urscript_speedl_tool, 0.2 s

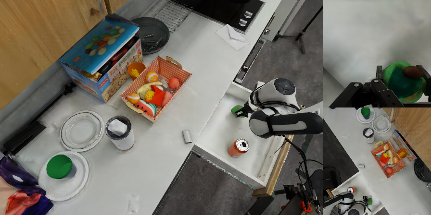R 393 927 428, -7 99 15, -91 1 -42, 47. Camera 1004, 0 89 45, 100 0 0

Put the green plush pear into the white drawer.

speedl(in_tool([-0.002, -0.003, 0.002, 0.00, 0.00, -0.03]), a=5)
rq_move(214)
